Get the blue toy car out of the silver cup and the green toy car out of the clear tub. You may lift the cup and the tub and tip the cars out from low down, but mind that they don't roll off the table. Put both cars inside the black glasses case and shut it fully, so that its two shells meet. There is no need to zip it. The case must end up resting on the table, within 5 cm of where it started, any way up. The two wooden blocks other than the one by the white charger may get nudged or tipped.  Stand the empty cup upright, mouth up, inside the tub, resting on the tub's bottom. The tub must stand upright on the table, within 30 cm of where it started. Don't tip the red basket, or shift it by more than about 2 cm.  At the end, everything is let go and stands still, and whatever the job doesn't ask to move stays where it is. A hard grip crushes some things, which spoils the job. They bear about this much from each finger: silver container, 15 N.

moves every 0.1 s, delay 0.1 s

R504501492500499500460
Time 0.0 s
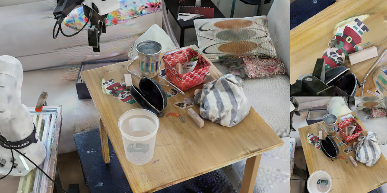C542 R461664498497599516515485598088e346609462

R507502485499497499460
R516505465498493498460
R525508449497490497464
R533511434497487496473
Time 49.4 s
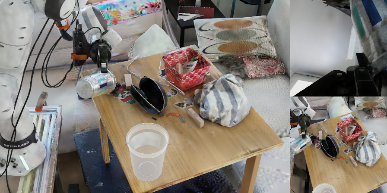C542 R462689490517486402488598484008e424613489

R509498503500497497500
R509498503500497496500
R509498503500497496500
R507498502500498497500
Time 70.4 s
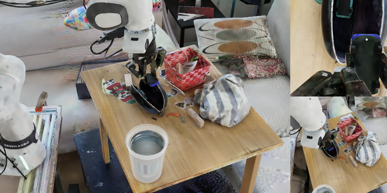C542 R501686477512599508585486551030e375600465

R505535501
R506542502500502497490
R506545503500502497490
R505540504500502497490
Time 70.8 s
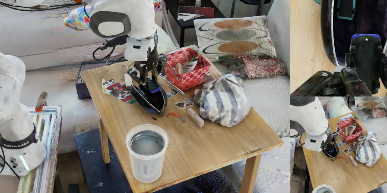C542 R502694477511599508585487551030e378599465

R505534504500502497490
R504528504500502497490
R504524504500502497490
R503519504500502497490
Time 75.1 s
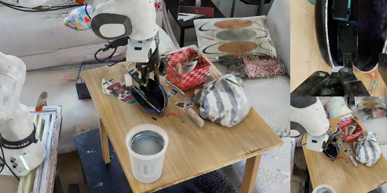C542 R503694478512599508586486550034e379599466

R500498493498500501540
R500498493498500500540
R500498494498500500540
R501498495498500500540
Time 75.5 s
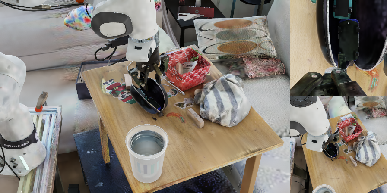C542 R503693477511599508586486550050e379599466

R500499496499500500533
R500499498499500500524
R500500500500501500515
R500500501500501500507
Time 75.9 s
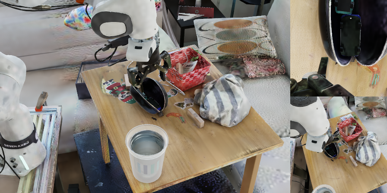C542 R503693476511599506585487550084e379599465

hold
hold
hold
hold
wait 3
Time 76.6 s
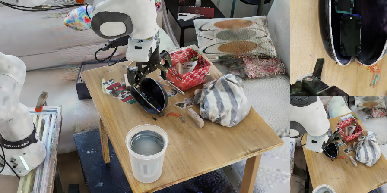C542 R503693475511599506586487550088e379599465

hold
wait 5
R501506500
R502513501500499500500
R504525502500498500500
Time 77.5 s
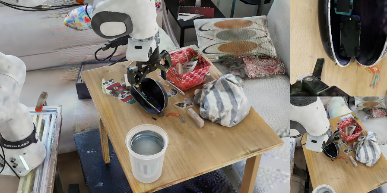C542 R503693476511599506586487549088e379599465

R506535503500497500500
R508538502500497499500
R507537502501497499500
R504531500501497498500
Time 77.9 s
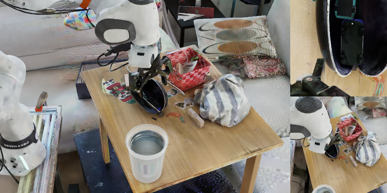C542 R504700477509599506586489550088e383599465

R501525500501497498500
R499518500501497497500
R498514500501497497500
R498510500501497497494
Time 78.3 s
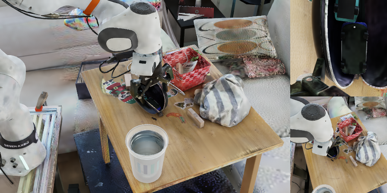C542 R504706477509599506586489550088e386599465

R497509500501497497494
R497508500501497498489
R496512499501498499494
R496511500501498499489
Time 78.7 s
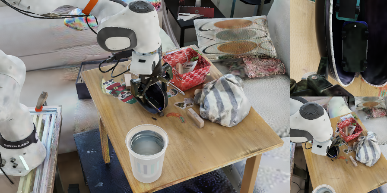C542 R505705477511599506586488550078e385599465

R495514499501498500494
R495513499501498500489
R494515499501498501494
R494515499501498501489
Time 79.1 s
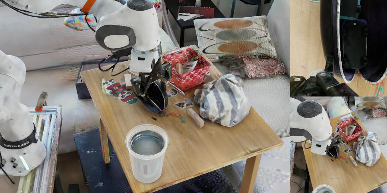C542 R505703477512599506585486550067e384599465

R493516499500498502493
R493516499500498502489
R492517499500498502494
R492518499500498502495
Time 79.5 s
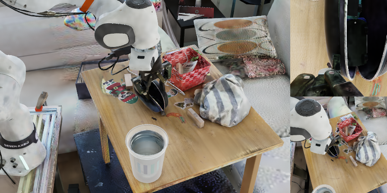C542 R506701477513599506585485550054e383599465

R492520499500498503500
R492509499500498503500
R493498498500498503500
R494489498502497500500
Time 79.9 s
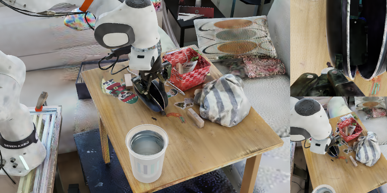C542 R506701477513599506585485550052e383599465

R496479498504496497500
R487479504507495491536
R476481512511493487536
R465491519512493484534
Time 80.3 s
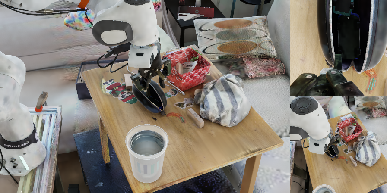C542 R505697477515598510584482551058e379599465

R459499522511493482525
R466503515508495486516
R476504507505497490507
R488502501503498493500
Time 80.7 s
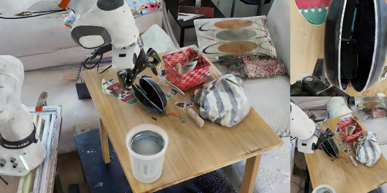C542 R497695483526595519579468553088e365601463

R496502498502498495500
R499502498502498496500
R500502499502498496500
R500502499501499497500
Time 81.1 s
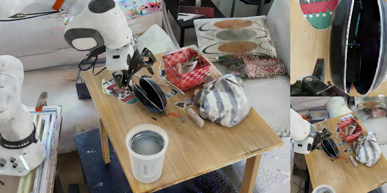C542 R495695483528594521577465553088e361603462

hold
hold
hold
hold
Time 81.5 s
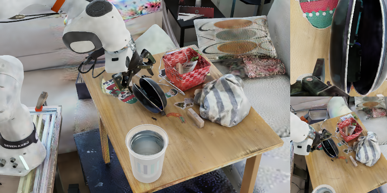C542 R494696483530593522576463553088e360603462

hold
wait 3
R502506502499501501500
R505510504499503502500
R509519507498506503500
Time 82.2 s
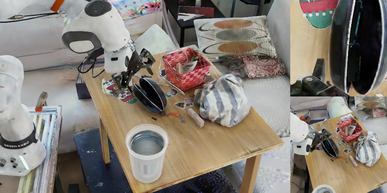C542 R494696483531593522576463553088e360603462

R514527510497509504500
R515530509497508504500
R514529506498507504500
R511525501498505503500
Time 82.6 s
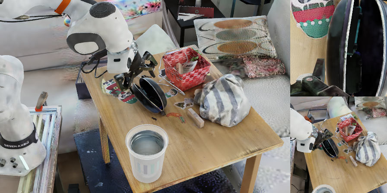C542 R496702487530594519579465551088e365601463

R508521498499504502500
R506515498499504502500
R503512498499503501500
R501507498500503502491
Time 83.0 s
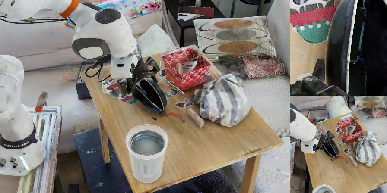C542 R498707487529594518580466550088e371600464

R500505498500503502491
R499504497500503502485
R497506497499503503492
R496505497499503503486
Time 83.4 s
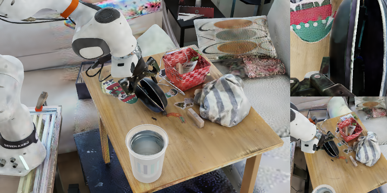C542 R499706487530594518579465549074e371600464

R495506497499503504492
R496503497499502503484
R496502497499502503488
R496501497499502503483
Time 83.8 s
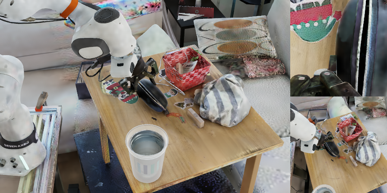C542 R498706487530594518580465549063e370600464

R495499496499502503483
R495499496499502503483
R495499496499502503490
R495499496499502503490
R495499496499502503490
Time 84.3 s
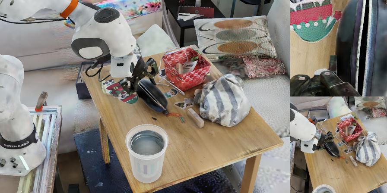C542 R498706487530594518580465549063e370600464

R496500497499502503490
R498500498
hold
hold
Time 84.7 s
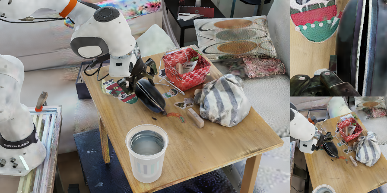C542 R497706486529594517581467548063e369601465

hold
hold
R502501500
R502501500
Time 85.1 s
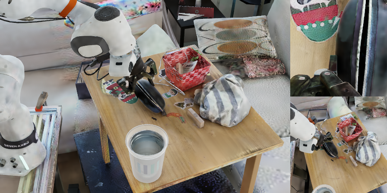C542 R497706486528595516582468548063e369601465

R502501500
R502501500
R502501500
R502501500
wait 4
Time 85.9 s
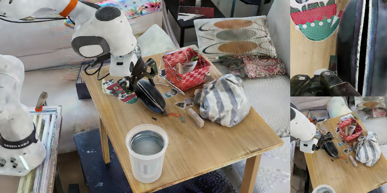C542 R497706486528595516582468548063e369600465

hold
R499500500
hold
R499500500500500500514
R499500500500500500510
R499500500500500500510
hold
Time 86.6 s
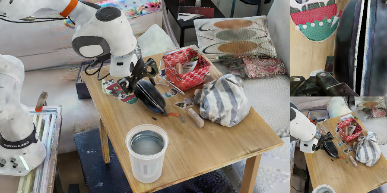C542 R497706486528595516582468548072e370600465

R500498500
R500497500
R500497500
R500497500
R500497500
R500497500
R500497500
R499497500500500499515
R499497500500500500515
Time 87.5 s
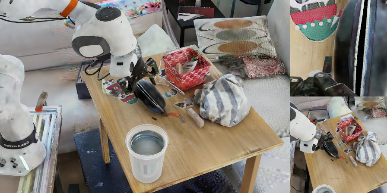C542 R497706486528595516582468548074e370600465

R497495499500500500513
R496492498
R493484497
R491475495
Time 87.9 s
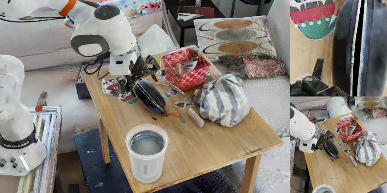C542 R497704486529594516581467548088e368601465

R490462494
R489452494
R490447494
R491445495
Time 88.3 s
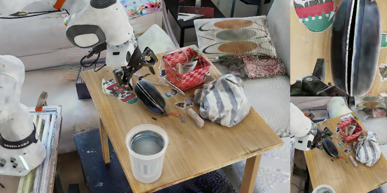C542 R495693485529594516581467549088e361603465

R493456496
R495468497
R497484498
R499495499
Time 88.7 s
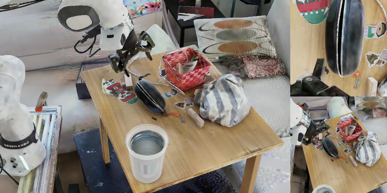C542 R493679484530594516581466549088e354605465

hold
R500502500
hold
hold
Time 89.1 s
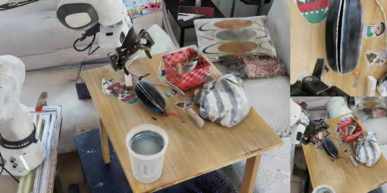C542 R493678484529594516581466549088e354605465

hold
R502501500
R502501500
hold
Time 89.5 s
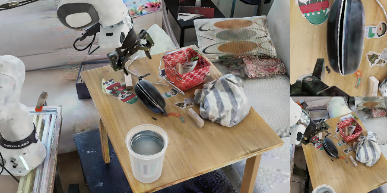C542 R492679484528594516581467548088e354605465

hold
hold
hold
hold
